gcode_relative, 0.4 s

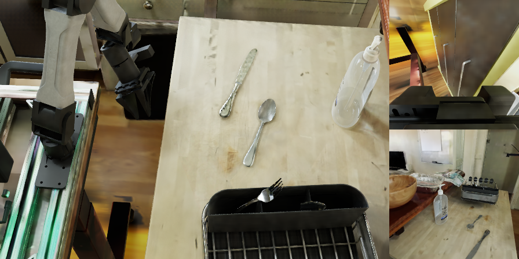R 155 174 -48, 46 -34 -82, 87 2 49, 35. Camera 357 -538 1001, -5 54 -84, 100 9 0

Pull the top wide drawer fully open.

G91 G1 X9.3 Y-0.2 Z-30.9 A-3.1 B-4.8 C-0.6 S35.0
